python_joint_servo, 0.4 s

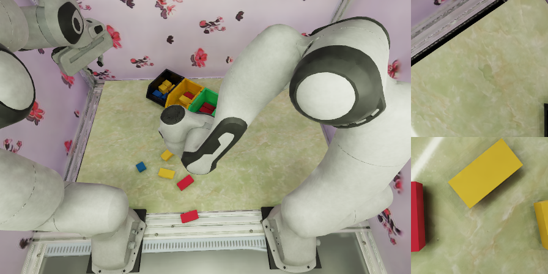R joints 16 18 38 -144 -30 157 -2, 240 84 96, 2 0 -100, 80 60 1, 54. L joints -5 -5 14 -129 1 124 -3, 499 390 313, -1 0 -100, 83 -55 -1, 37. Camera -115 1 851, 51 -1 -86, -2 -100 0
right.servo_j([0.287, 0.320, 0.656, -2.514, -0.527, 2.733, -0.029])
right.gripper.move(0.054)
left.servo_j([-0.083, -0.088, 0.244, -2.250, 0.026, 2.158, -0.052])
left.gripper.move(0.037)

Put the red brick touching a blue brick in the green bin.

right.servo_j([0.288, 0.341, 0.648, -2.525, -0.542, 2.752, -0.045])
right.gripper.move(0.053)
left.gripper.move(0.038)
